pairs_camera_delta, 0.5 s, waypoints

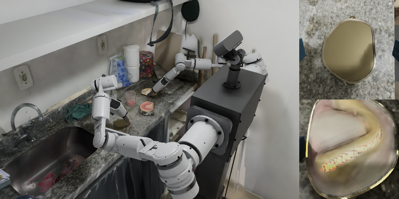R 14 -54 1718, -56 47 68, 46 -51 73, 94. L -165 94 1337, 24 49 84, 83 35 -44, 94. Camera 948, 0 -83 -56

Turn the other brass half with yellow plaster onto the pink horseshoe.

R: position x=+0 y=+0 z=+0 rotation rx=+0.0 ry=+0.0 rz=+0.1 grip=-40 | L: position x=-1 y=-2 z=+0 rotation rx=-0.3 ry=+0.0 rz=-0.4
